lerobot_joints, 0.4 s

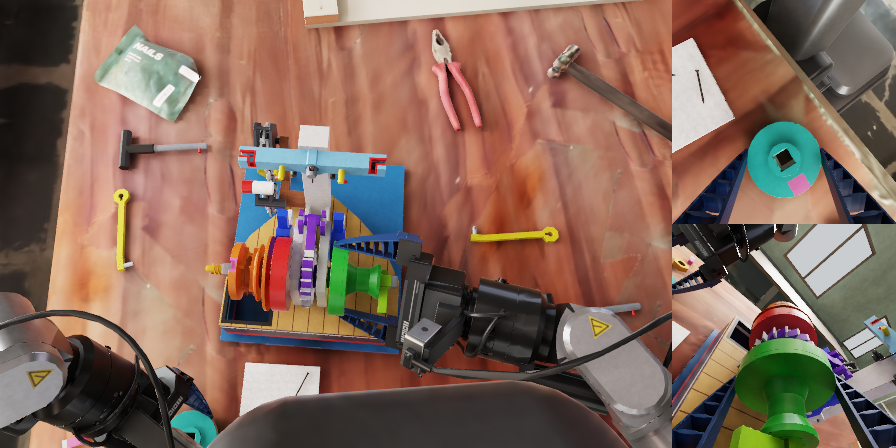R joints 3 -44 18 -118 69 -40 -41, 314 -29 136, 35 92 -16, 64 -11 76, 90. L joints -34 81 -59 -128 -87 -59 -8, 150 186 16, -30 -40 -87, -80 60 0, 70. Camera 134 -7 775, 37 -3 -93, -7 -100 0
{"right_j1.pos": 3.0, "right_j2.pos": -43.9, "right_j3.pos": 17.8, "right_j4.pos": -118.1, "right_j5.pos": 68.6, "right_j6.pos": -39.6, "right_j7.pos": -41.1, "right_grip.pos": 89, "left_j1.pos": -33.9, "left_j2.pos": 81.0, "left_j3.pos": -58.6, "left_j4.pos": -128.2, "left_j5.pos": -86.5, "left_j6.pos": -59.4, "left_j7.pos": -8.3, "left_grip.pos": 69}

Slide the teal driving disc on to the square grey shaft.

{"right_j1.pos": 3.0, "right_j2.pos": -43.9, "right_j3.pos": 17.8, "right_j4.pos": -118.1, "right_j5.pos": 68.6, "right_j6.pos": -39.6, "right_j7.pos": -41.1, "right_grip.pos": 74, "left_j1.pos": -35.3, "left_j2.pos": 84.0, "left_j3.pos": -56.6, "left_j4.pos": -131.1, "left_j5.pos": -83.2, "left_j6.pos": -60.4, "left_j7.pos": -9.3, "left_grip.pos": 54}
